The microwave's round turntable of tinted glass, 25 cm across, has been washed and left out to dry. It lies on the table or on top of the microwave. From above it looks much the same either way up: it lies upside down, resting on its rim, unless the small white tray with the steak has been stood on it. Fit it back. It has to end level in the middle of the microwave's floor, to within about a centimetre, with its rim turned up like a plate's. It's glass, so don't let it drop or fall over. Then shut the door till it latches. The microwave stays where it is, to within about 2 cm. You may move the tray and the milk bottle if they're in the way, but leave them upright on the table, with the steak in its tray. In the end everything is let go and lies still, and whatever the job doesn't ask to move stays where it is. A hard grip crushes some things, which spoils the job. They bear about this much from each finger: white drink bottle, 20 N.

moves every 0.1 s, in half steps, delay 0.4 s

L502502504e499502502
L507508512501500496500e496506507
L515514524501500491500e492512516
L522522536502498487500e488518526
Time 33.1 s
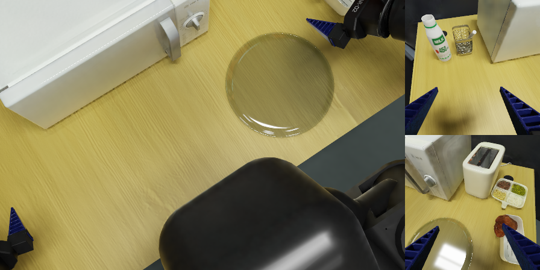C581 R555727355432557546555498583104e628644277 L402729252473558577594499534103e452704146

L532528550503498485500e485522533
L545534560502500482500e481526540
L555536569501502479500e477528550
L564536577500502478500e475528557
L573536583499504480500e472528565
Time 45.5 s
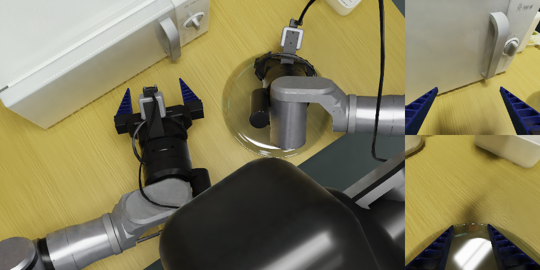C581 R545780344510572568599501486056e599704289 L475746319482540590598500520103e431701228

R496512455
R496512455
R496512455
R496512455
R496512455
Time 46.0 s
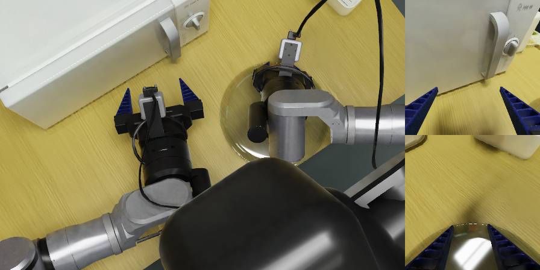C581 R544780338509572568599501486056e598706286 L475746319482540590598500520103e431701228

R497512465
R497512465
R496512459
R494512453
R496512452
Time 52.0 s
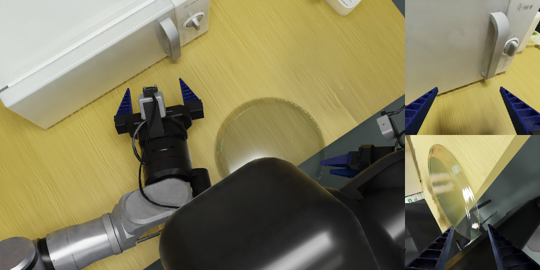C581 R566776279418555515552582477056e626671279 L475746319482540590598500520103e431701228

R504504491509510508500
R503504492507510507500
R501504491507510507500
R502502494508508505500
R503502495507508504500
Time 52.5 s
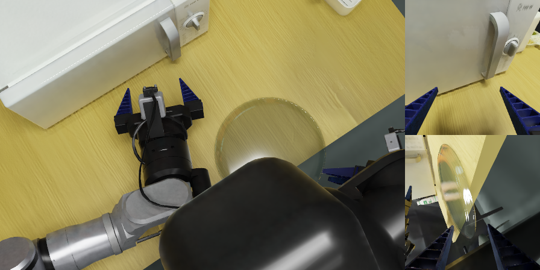C581 R566777276415546527542589480056e627679270 L475746319482540590598500520103e431701228

R503502495507506504500
R502502497505504503500
R502502497505506503500
R501502496504508505500
R500502493504508505500
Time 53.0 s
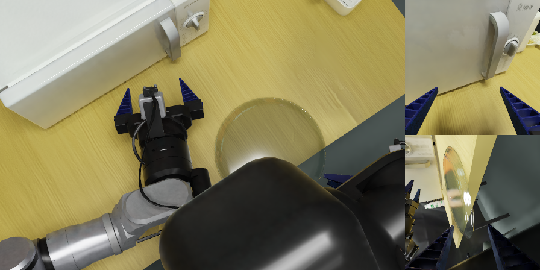C581 R566778274415539536535592482056e626685263 L475746319482540590598500520103e431701228

R501502496505508503500
R502502494505508503500
R502502494505508503500
R502502497505508503500
R502502497505508503500e493512467
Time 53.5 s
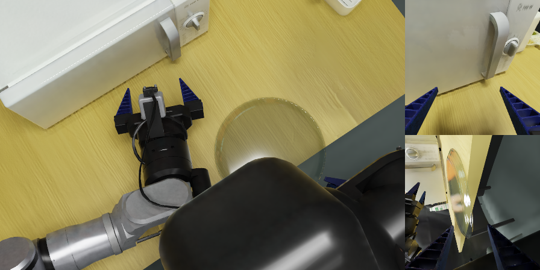C581 R566778272417534543530594483056e624689257 L475746319482540590598500520103e431701228

Re496504476
hold
hold
hold
hold
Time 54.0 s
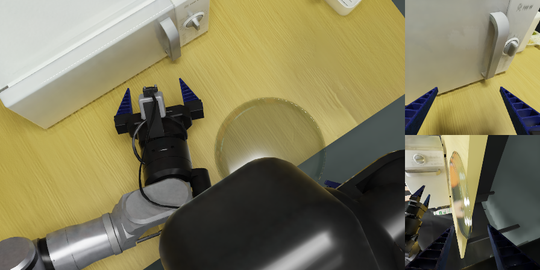C581 R566779270418531549526595484056e622692252 L475746319482540590598500520103e431701228

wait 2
R488500507501500503494 L509500508497500501460
R480502513502500504494 L518500516494500498460
R473504516504500505500 L520496520494500498460
R472506513503500507500 L517496521496500499474
R472506513503500507500 L520498520496500499487
R482502510 L512498515
